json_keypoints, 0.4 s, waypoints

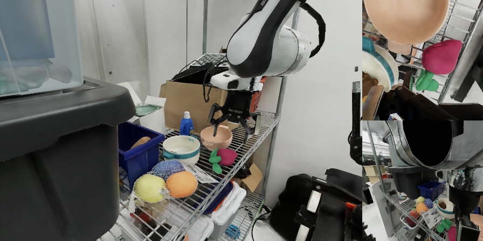R 599 -139 88, 12 3 -99, -92 -39 -12, 84. Camera 344 340 360, 65 -67 -37, -72 -69 -1
{"arm": {"points": [585.0, -142.7, 206.8, 646.8, -119.2, 93.9, 551.3, -159.4, 81.5]}}

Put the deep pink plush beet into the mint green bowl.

{"arm": {"points": [597.8, -138.4, 135.7, 655.1, -117.1, 20.0, 558.9, -157.1, 12.1]}}
